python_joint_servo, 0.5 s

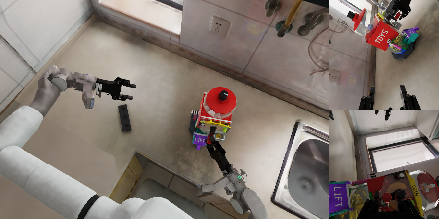R joints 28 56 -69 -106 -38 -9 -30, 404 -17 156, 54 82 18, 6 -25 97, 30. L joints -122 90 136 -81 -44 -60 -52, 412 349 235, 38 -87 -30, -62 0 -78, 47. Camera 99 26 1024, 36 19 -91, 47 -88 0
right.servo_j([0.483, 0.977, -1.208, -1.849, -0.655, -0.163, -0.530])
right.gripper.move(0.030)
left.servo_j([-2.137, 1.577, 2.378, -1.409, -0.762, -1.054, -0.914])
left.gripper.move(0.047)

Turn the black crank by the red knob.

right.servo_j([0.407, 1.144, -1.219, -1.893, -0.682, -0.211, -0.671])
